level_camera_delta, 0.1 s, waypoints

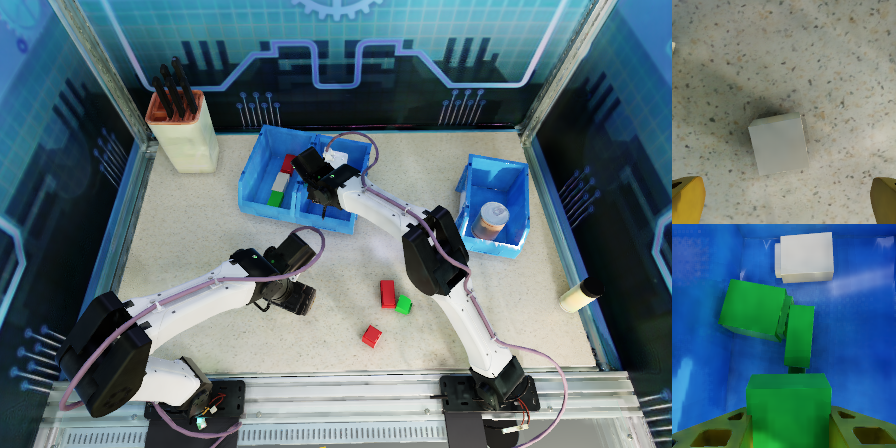R -14 844 602, 0 80 59, 98 11 -15, 31. L -102 848 323, 10 97 24, 92 1 -40, 73. Camera 918, 0 86 51, 100 -1 0

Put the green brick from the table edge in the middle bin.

R499547506497499500469 L497518502500484500501
